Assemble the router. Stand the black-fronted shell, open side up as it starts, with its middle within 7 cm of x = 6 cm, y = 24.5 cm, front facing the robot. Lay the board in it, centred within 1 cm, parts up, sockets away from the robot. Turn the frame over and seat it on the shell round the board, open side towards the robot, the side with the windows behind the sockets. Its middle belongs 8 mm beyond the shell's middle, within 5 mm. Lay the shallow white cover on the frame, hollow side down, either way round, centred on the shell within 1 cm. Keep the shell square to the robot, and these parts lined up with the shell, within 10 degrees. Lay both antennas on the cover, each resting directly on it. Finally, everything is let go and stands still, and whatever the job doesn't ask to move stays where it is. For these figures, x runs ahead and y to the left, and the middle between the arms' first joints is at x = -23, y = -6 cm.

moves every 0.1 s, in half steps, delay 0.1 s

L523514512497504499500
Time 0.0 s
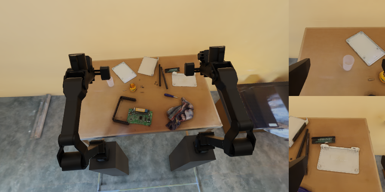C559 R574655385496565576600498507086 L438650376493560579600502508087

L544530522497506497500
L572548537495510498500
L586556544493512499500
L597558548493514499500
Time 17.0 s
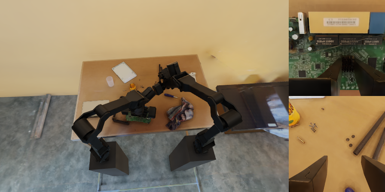C559 R529697387461577551580501560039 L493709341501599513599501487012

R463506455501486502500 L380486521501488502490
R440510426503476501500 L367502524499488503490
R429512411503470501500 L368500526501488502490
R419512402500468500500 L368498526500488500490
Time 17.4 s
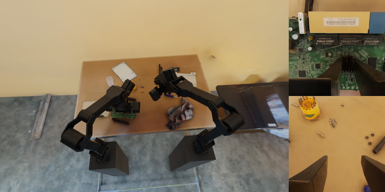C559 R520698376455576547572500569039 L469706345499599513600501495012

R420510404500468500500 L369498525500488500490
R419512402501468502500 L370500527501488502490
R419512402501468502500 L369500530501488502490
R420512404501468502500 L380504529503490501490
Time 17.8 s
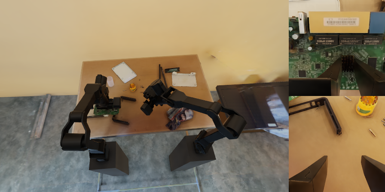C559 R503700357444575535554501584039 L443706350499599512600501504012

R420512404500468500500 L391512525503490501490
R421512406500470500500 L435528517
R420508408501470502500 L472544505
R435506430501476502500 L494530501
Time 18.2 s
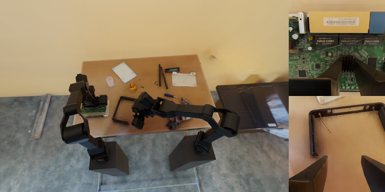C559 R487702337438575522534501594039 L426710354498599514600501509012

R451506447500482500500 L498510501
R476502475500492500500 L499498503
R492500491
hold
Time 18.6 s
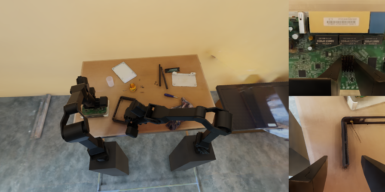C559 R479703328435575516524501597039 L425713354498599514600501509012

hold
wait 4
R482524508 L498510496
R461550515 L498522494498500501490
R454556515500500500494 L498524494
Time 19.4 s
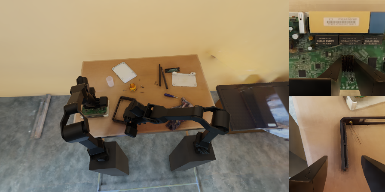C559 R477706329435575516524501597039 L425714354498599514600501509012

R455552513502498499494 L498518496
R463538509 L499514498
R473528507 L499514498
R476524506 L499510498
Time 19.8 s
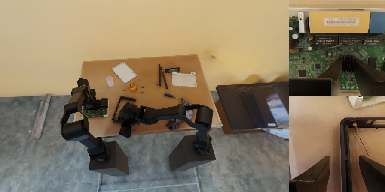C559 R469716332436575516524500597033 L425717354498599514600501509012

R477524508 L499504498
R486514504
R494504502
hold
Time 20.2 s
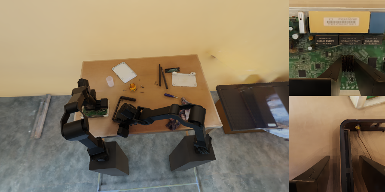C559 R466720333436575516524500597033 L425718354498599514600501509012

hold
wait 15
R500498500500500500467 L502500499500500500514
R500498500500500500467 L499500498500500500510
R500500500500500500483 L502502499499500498509
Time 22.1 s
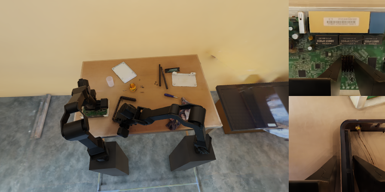C559 R466720333436575516524500597013 L425718354498599513600501509019

R500500500500500500492 L500500500500500500495
R500500500500500500492
R499500498500500500492
hold
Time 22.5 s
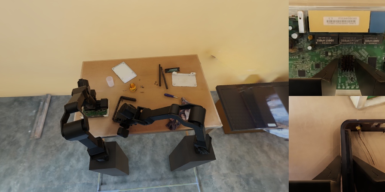C559 R466720333436575516524500597009 L425718353498599513600501509020

hold
R501482502 L502472495
R502462499 L503442492
R509444501 L501406487500500500514
R515438500 L503388481499500498514
R520446500 L502400484500500500511
